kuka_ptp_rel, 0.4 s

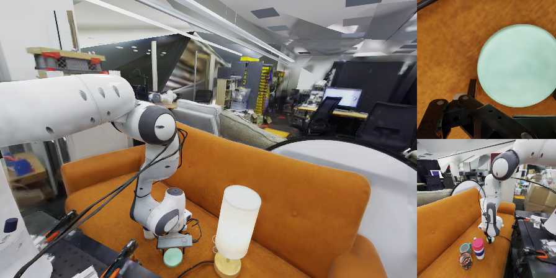R joints -14 80 -1 -106 -5 184 -40, 435 -110 12, -5 -1 -100, -51 86 1, 87. Camera -56 -428 799, 88 33 -34, 38 -92 7

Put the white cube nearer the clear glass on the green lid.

PTP_REL {A1 0.69, A2 -6.27, A3 0.31, A4 -3.84, A5 0.13, A6 -2.46, A7 0.93}
GRIP(87.6)
